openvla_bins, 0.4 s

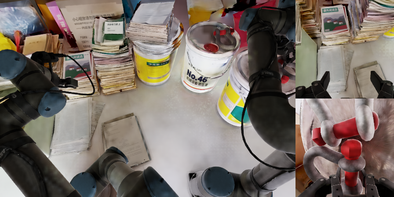R 640 -168 828, 36 63 69, -61 -40 68, 42. L -358 -49 733, -1 11 99, 100 -8 2, 87. Camera 1005, -1 -55 -84

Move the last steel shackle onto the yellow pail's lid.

105 88 94 132 130 134 123 128 128 128 128 128 128 254
